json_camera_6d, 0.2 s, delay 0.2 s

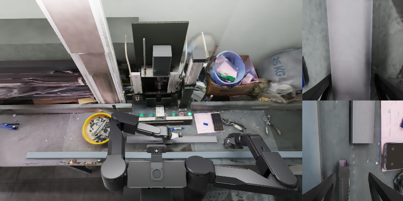R 532 286 1193, -31 28 91, -2 -96 29, 49. L 138 289 1269, 27 46 84, 0 88 -48, 63. Camera 1266, 0 -48 -88
{"right": {"position": [0.532, 0.286, 1.193], "rotation": [-0.951, -0.074, -0.299, -0.017, -0.957, 0.290], "gripper": 0.049}, "left": {"position": [0.138, 0.289, 1.269], "rotation": [0.963, -0.128, -0.236, -0.001, 0.876, -0.481], "gripper": 0.063}}

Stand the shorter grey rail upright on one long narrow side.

{"right": {"position": [0.406, 0.292, 1.166], "rotation": [-0.883, 0.107, -0.456, -0.069, -0.993, -0.098], "gripper": 0.050}, "left": {"position": [0.138, 0.287, 1.270], "rotation": [0.963, -0.128, -0.235, -0.001, 0.878, -0.479], "gripper": 0.008}}
